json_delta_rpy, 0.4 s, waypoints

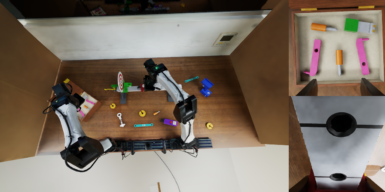R 386 11 152, -2 37 -93, -100 -3 1, 47. L 270 452 196, 25 33 -91, 80 -59 0, 40. Camera 40 22 909, 35 0 -94, -3 -100 -1

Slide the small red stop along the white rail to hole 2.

{"right": {"position": {"x": 0.9, "y": 0.2, "z": 0.1}, "rotation": {"roll": 0.1, "pitch": -0.6, "yaw": 0.6}, "grip": 0.73}, "left": {"position": {"x": -0.1, "y": 0.2, "z": 0.2}, "rotation": {"roll": 0.1, "pitch": 0.1, "yaw": 0.0}, "grip": 0.43}}
